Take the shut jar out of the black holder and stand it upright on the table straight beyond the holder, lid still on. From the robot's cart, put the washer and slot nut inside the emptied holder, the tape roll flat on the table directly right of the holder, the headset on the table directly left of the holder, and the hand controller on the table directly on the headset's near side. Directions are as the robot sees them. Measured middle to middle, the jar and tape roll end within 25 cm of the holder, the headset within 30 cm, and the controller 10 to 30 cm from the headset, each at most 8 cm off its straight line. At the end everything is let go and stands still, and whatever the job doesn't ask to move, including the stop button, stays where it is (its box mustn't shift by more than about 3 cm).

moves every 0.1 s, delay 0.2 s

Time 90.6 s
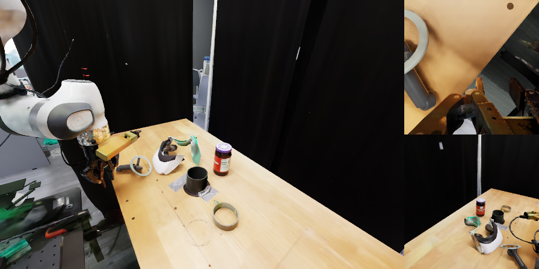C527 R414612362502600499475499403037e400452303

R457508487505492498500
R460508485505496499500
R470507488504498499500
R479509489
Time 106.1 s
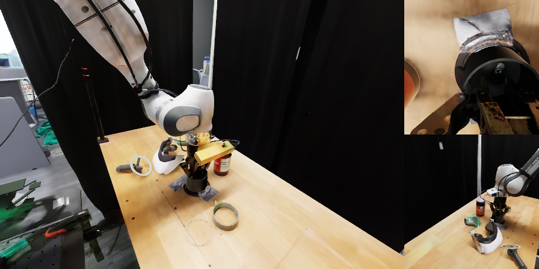C527 R497613372500600500420500440027e429470315

R499498498
R499498498
R499498498
R499498498
R499498498
R499498498
R499498498
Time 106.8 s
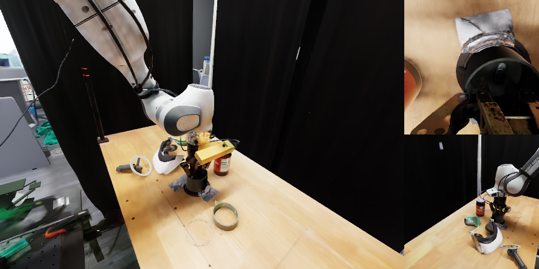C527 R497613372500600500420501440027e429470315

R499498498
R499498498
R498499498
R498499498
R498484498
R498468498
R497447498499500501514
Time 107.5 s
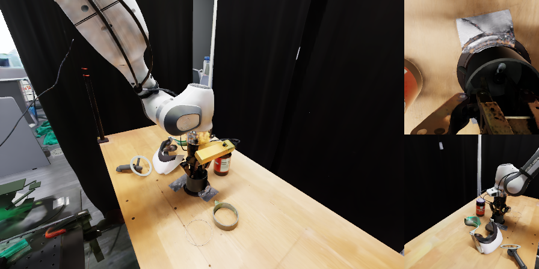C527 R497612372501600500420501440027e429470315

R496432498499500501514
R495424498499500501540
R494422498499500501531
R494445498499500501529
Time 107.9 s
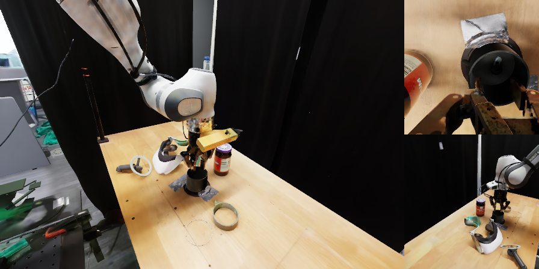C527 R498596372501600500420501440041e424464309

R494470499499500501521
R496491500499500501511
R496504500
R497507501
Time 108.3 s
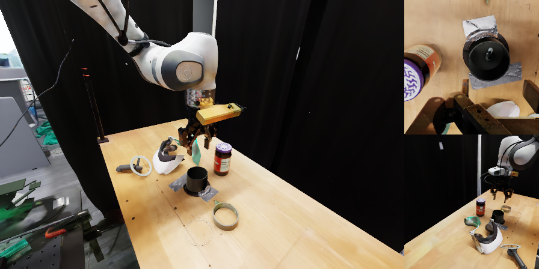C527 R498581371501600501420501440069e418458303

R498506502
R499505503
R500503503
R501502502
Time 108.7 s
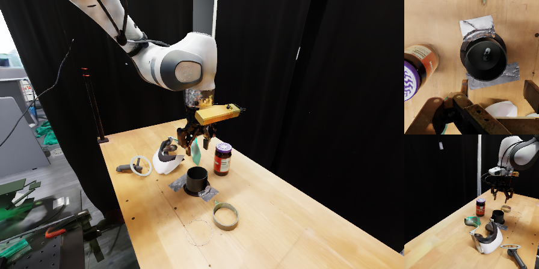C527 R497582371501600500420500440070e417458303

R502500502
R503499502
R503499502
R502499502
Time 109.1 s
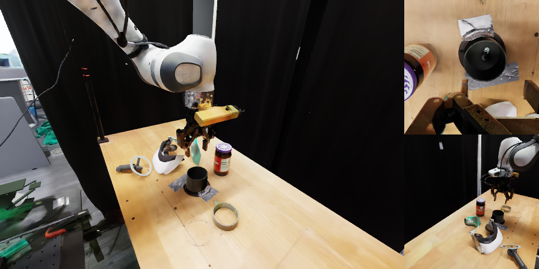C527 R496583371500600499420500440070e418458304

hold
hold
hold
hold
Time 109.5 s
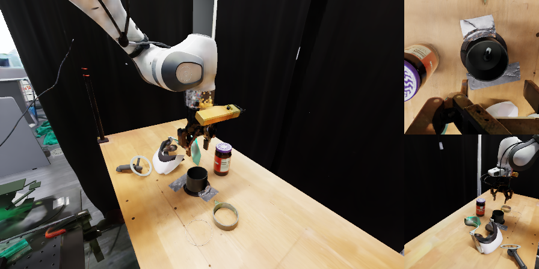C527 R497582371500600499420500440070e418458304

hold
hold
hold
hold
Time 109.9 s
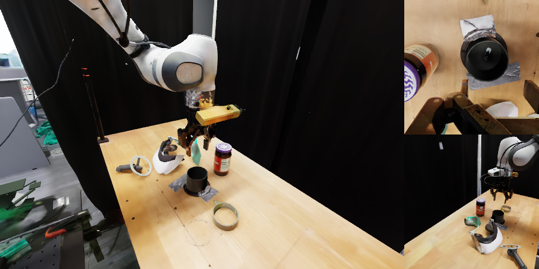C527 R497583371500600499420500440070e418458304

hold
hold
hold
hold
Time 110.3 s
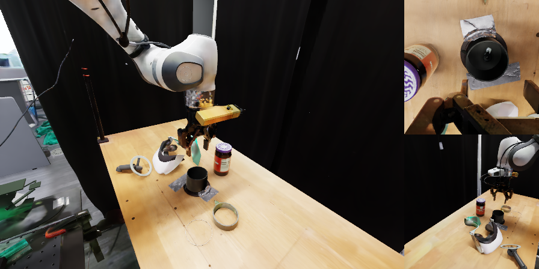C527 R497583371500600499420500440070e418458304

hold
hold
hold
hold
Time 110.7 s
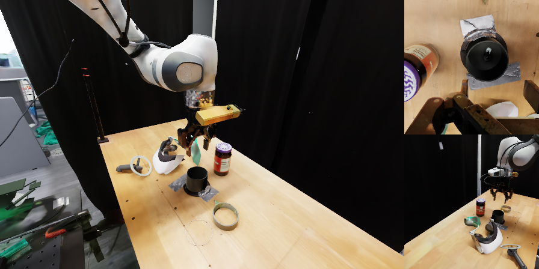C527 R497583371500600499420500440070e418458304

done
